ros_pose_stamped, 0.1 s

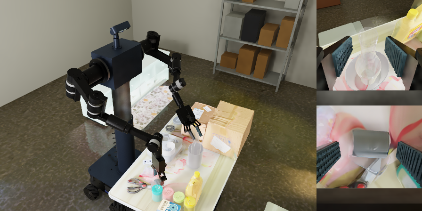R 559 -326 39, 1 2 -100, 89 -46 0, 77. L 661 -43 240, 73 -29 -62, -37 -93 0, 48. Camera 1215 -1298 1400, -46 68 -56, 83 56 0
right_pose: {position: {x: 0.5590, y: -0.3255, z: 0.0390}, orientation: {x: -0.855, y: -0.518, z: -0.008, w: 0.005}}
right_gripper: {position: 0.0771}
left_pose: {position: {x: 0.6611, y: -0.0427, z: 0.2398}, orientation: {x: 0.884, y: -0.170, z: 0.429, w: 0.080}}
left_gripper: {position: 0.0483}

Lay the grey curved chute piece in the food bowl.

right_pose: {position: {x: 0.5590, y: -0.3254, z: 0.0391}, orientation: {x: -0.856, y: -0.518, z: -0.007, w: 0.005}}
right_gripper: {position: 0.0780}
left_pose: {position: {x: 0.6541, y: -0.0395, z: 0.2484}, orientation: {x: 0.884, y: -0.170, z: 0.428, w: 0.081}}
left_gripper: {position: 0.0844}
